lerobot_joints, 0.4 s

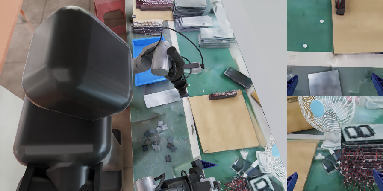R joints 11 -19 5 -136 -10 41 -81, 433 -218 229, 95 15 -28, 15 -99 0, 103. L joints -14 13 -3 -130 7 102 72, 396 213 150, 55 0 -84, 5 -100 4, 103. Camera 158 -204 948, 3 43 -90, 100 -7 0
{"right_j1.pos": 11.2, "right_j2.pos": -19.3, "right_j3.pos": 5.4, "right_j4.pos": -135.9, "right_j5.pos": -9.9, "right_j6.pos": 40.6, "right_j7.pos": -81.2, "right_grip.pos": 100, "left_j1.pos": -14.3, "left_j2.pos": 12.8, "left_j3.pos": -2.6, "left_j4.pos": -130.0, "left_j5.pos": 7.0, "left_j6.pos": 102.4, "left_j7.pos": 72.1, "left_grip.pos": 100}

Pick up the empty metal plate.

{"right_j1.pos": 11.2, "right_j2.pos": -19.3, "right_j3.pos": 5.4, "right_j4.pos": -135.9, "right_j5.pos": -9.9, "right_j6.pos": 40.6, "right_j7.pos": -81.2, "right_grip.pos": 100, "left_j1.pos": -18.2, "left_j2.pos": 15.1, "left_j3.pos": -6.4, "left_j4.pos": -122.2, "left_j5.pos": 9.3, "left_j6.pos": 108.2, "left_j7.pos": 63.5, "left_grip.pos": 100}
